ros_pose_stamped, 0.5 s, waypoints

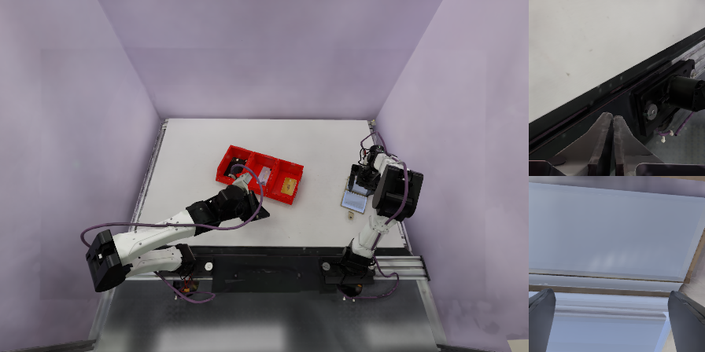R 323 -414 23, 14 -6 -99, -30 -95 1, 68. L 152 6 182, 42 -72 -55, -15 -65 74, 0. Camera -169 13 969, 52 0 -86, 0 -100 0
right_pose: {position: {x: 0.3228, y: -0.4139, z: 0.0228}, orientation: {x: 0.985, y: -0.152, z: 0.074, w: 0.018}}
right_gripper: {position: 0.0685}
left_pose: {position: {x: 0.1516, y: 0.0056, z: 0.1816}, orientation: {x: 0.880, y: 0.021, z: 0.227, w: 0.418}}
left_gripper: {position: 0.0000}

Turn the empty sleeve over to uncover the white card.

right_pose: {position: {x: 0.2890, y: -0.4015, z: 0.0556}, orientation: {x: 0.971, y: -0.156, z: 0.180, w: 0.029}}
right_gripper: {position: 0.0207}
left_pose: {position: {x: 0.1516, y: 0.0056, z: 0.1816}, orientation: {x: 0.879, y: 0.021, z: 0.227, w: 0.418}}
